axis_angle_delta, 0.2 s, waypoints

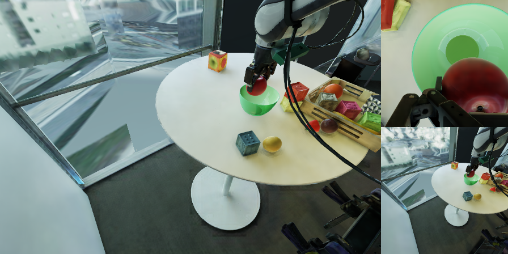R 682 -116 104, -3 0 -100, -1 100 0, 73. Camera 312 441 511, 59 -39 -71, -56 -83 -1

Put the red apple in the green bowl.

position: 0.6 -0.2 -4.6; rotation: -0.18 -0.97 -0.14 1.1; gripper: 3.3
